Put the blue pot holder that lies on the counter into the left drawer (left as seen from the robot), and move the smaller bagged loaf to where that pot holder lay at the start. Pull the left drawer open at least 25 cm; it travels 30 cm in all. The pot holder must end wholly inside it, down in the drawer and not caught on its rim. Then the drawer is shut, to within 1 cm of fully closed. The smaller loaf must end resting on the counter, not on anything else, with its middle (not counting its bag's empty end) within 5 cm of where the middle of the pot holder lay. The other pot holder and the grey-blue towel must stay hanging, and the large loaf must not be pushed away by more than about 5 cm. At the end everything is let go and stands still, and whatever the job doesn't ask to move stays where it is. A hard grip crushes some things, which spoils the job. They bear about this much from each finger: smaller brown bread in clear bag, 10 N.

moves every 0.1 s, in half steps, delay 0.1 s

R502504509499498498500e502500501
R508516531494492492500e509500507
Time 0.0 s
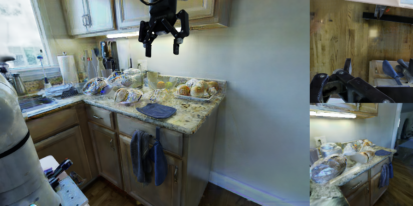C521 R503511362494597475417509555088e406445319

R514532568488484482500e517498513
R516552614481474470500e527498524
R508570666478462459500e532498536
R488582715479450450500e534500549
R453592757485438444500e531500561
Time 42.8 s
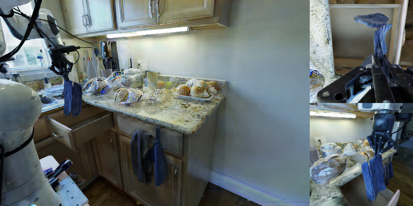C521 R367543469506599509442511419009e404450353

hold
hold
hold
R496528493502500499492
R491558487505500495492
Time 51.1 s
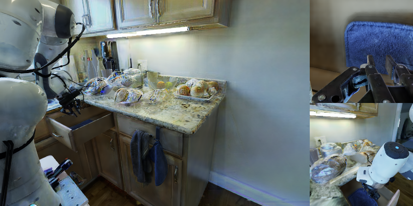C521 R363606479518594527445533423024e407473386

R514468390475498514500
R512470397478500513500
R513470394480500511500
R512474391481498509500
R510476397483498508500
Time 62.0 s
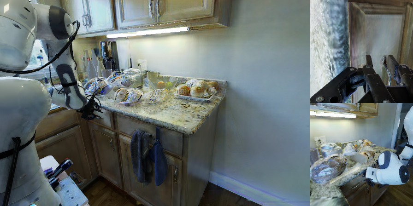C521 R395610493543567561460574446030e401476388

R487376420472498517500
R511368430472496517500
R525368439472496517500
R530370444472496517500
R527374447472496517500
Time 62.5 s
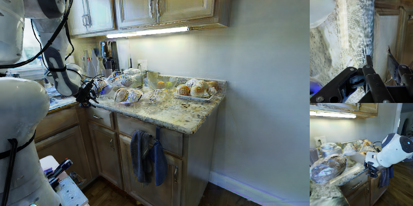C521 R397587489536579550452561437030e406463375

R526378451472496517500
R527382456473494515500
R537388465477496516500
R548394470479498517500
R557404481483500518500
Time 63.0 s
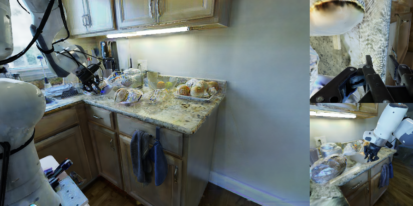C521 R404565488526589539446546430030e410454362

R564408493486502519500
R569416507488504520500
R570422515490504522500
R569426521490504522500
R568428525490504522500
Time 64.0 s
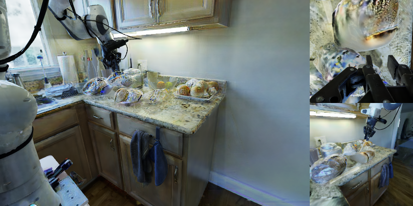C521 R437534496508595529430526434030e416453359

R504486522494496515500
R484502512495496509500
R476506504495494509500
R475504499496494507500
R473502499496494507500
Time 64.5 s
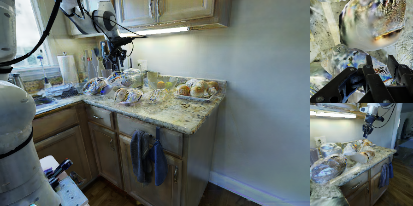C521 R440532499504596528429523433030e419455363

R480500498498496506500
R485500500
R494500498
hold
hold
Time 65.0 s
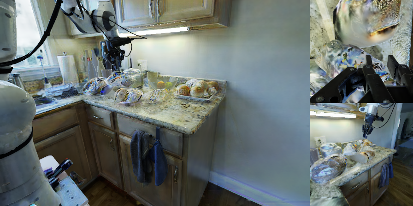C521 R437532499501596527430520432030e419456363

hold
R498518522501498498540
R493536546501496496540
R493538548501496496540
R492548564504496495540
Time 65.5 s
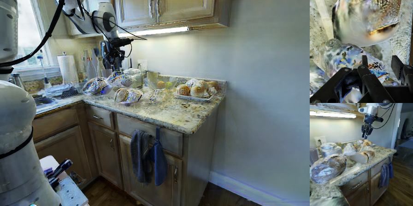C521 R436535501500596527431519431052e420457366

R495552578506496493537
R498546576506498493528
R496550582506498493519
R496552588507498491509
R498546582507500491500
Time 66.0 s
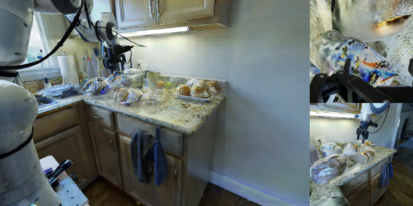C521 R433544512500596527434520428088e422465376

R497550586508500492500
R496552590508500492500
R499546585508500492500
R499552587508498492500
R499558587508498492500
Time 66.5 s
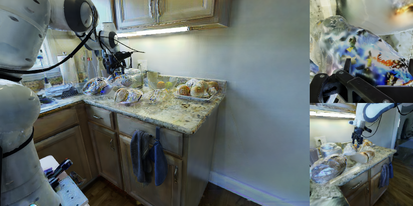C521 R430554524500596529437522426088e423475386

R499552579508498492500
R501564571508500492500
R503572563508500492500
R504558551506502493500
R506566539506502493500
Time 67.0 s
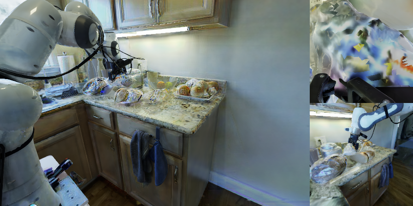C521 R429567532501596529439524425088e423487394

R508572529506502493500
R508556523508502494500
R509554519506502493500
R508550515506504493500
R512546510506504493500
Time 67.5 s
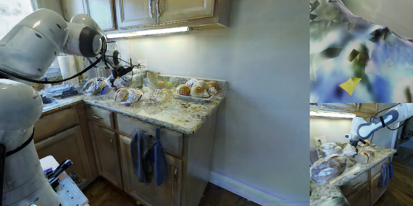C521 R429579534501596529439524424088e423493397

R515544506506504493500
R520530495506504493500
R525516484506502493500
R530504475505502495500
R534496468505502495500
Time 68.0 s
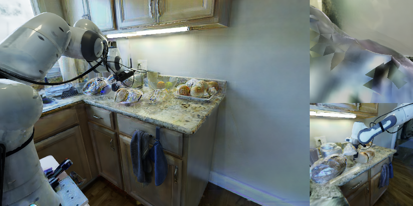C521 R432586534502595531439525425088e424495398

R534490460504502495500
R531486455
R528486452
R527486449
R527488447
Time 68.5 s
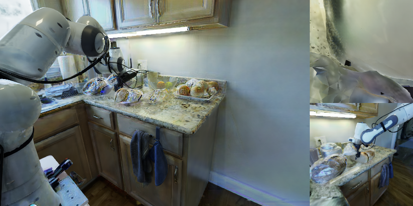C521 R438586530503595531437526427088e427491395

R530488444
R542490431497498497500
R554490417490498497500
R561490407488498499500
R565490400485498500500
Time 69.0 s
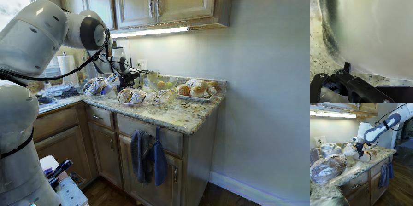C521 R446586522503596528438524426088e430486391

R544488415487498501500
R541488414487498501500
R539490411487498503500
R529490425489498501500
R537492419487498501500
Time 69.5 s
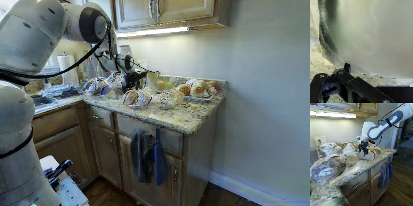C521 R457586510502598521438518424088e434481387

R543492412487498501500
R534492424489498501500
R540490418489498501500
R543490412487500503500
R534490424489500501500
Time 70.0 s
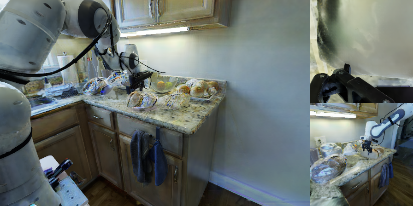C521 R465586500502599515438513423088e437478383

R539490420487500501500
R543492414487498501500
R531492426489498501500
R535492427489500501500
R532492428489500501500
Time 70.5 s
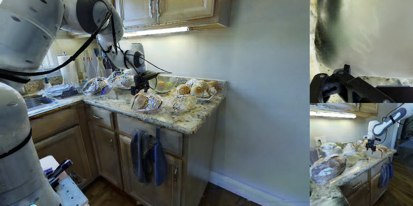C521 R474586490500600508438506422088e440476379

R531492432490500499500
R525492440492500500500
R521492446494500500500
R516492449494500498500
R515492452
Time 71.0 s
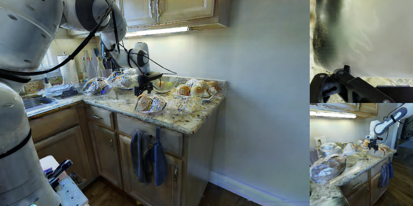C521 R479586484499600503438502422088e442474377

R513492454494500498500
R512492456
R514492456
R514492458494500498500
R514492458
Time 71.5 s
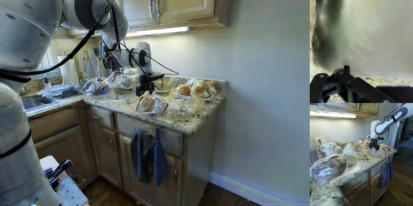C521 R482586480499600501438501422088e442474376

R508492463
R504492470
R501492473
R501492473
R501492473
R501492473
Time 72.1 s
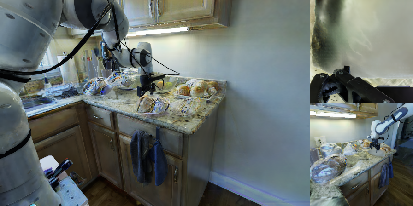C521 R483586479499600500438499422088e442473376

R500492477
R500492484
R498494491
hold
R499500504
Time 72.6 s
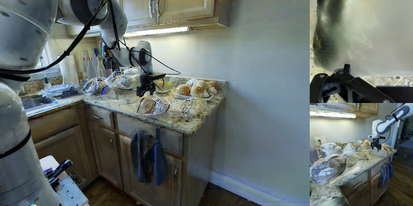C521 R483584475500600499438499422088e441471374

R500502506
R502504509
R502504509
R500504508
R500504506
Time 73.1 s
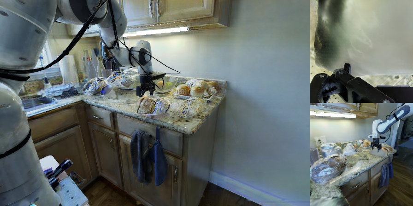C521 R483584475500600499438500422088e441471374

R500504506
R501504504
R499504504
R499504504
R501504504
R501504504
R501502504
hold
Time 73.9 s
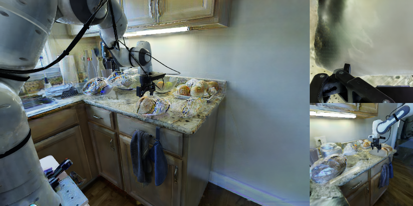C521 R483585475500600500438500422088e441471374

R501498504
R489480518
R477464531
R472438534
R469420529
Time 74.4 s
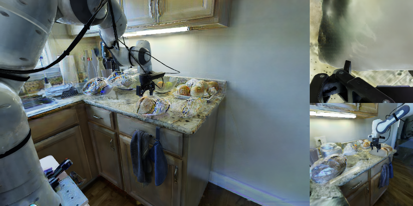C521 R481582479500600501438501421088e441471374

R482396512
R493378496
R503366480
R508360471
R512362464
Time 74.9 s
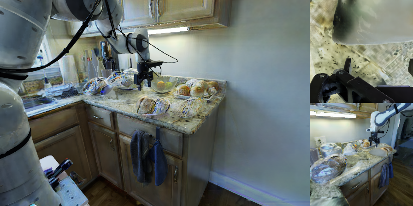C521 R480562482500600501438501422088e438467372

R515366461
R518378459
R517388461
R509424469
R502456478
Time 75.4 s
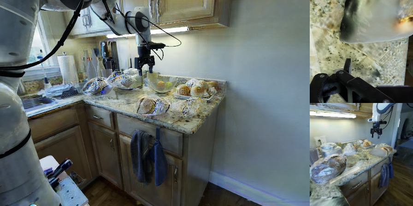C521 R484541477501600501437501422088e435463367

R496482484
R495494488
R495496488
R495496488
R498494491
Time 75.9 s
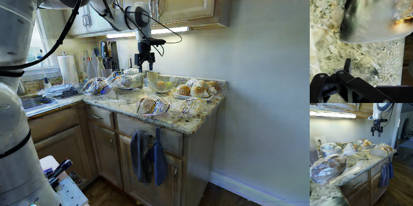C521 R484539476500600500438500422088e435462366

R500494494
R501494496
R501496498
hold
hold
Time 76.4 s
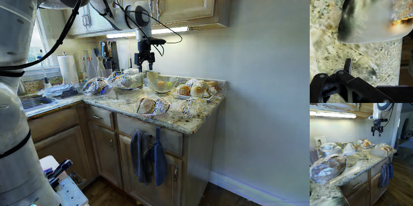C521 R484539475500600500438499422088e435462366

hold
hold
hold
hold
hold
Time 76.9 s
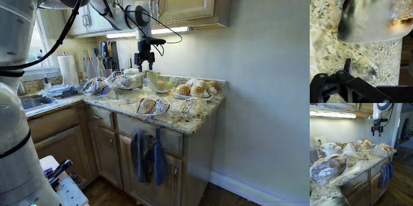C521 R484538475500600500438499422088e435462366

hold
hold
hold
hold
hold
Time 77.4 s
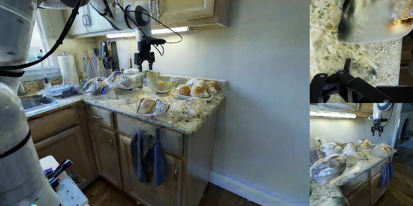C521 R484538475500600500438500422088e435462366

done
